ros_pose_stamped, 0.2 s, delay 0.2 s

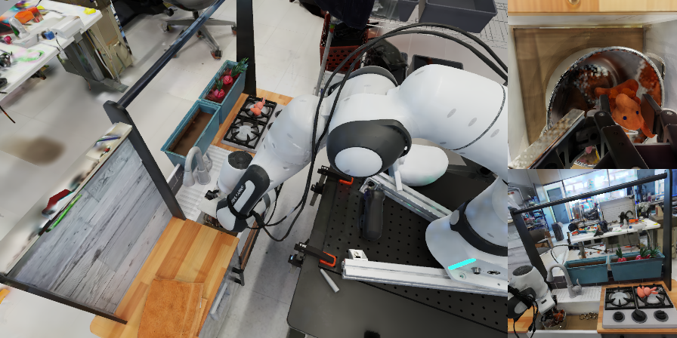R 656 57 73, 24 9 -97, 97 1 24, 37. Camera 364 426 1021, 22 -52 -83, -92 -39 0
pose: {position: {x: 0.6557, y: 0.0565, z: 0.0728}, orientation: {x: 0.694, y: 0.709, z: 0.118, w: 0.052}}
gripper: {position: 0.0368}

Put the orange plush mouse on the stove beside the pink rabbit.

pose: {position: {x: 0.6609, y: 0.0516, z: 0.0661}, orientation: {x: 0.695, y: 0.705, z: 0.129, w: 0.056}}
gripper: {position: 0.0370}
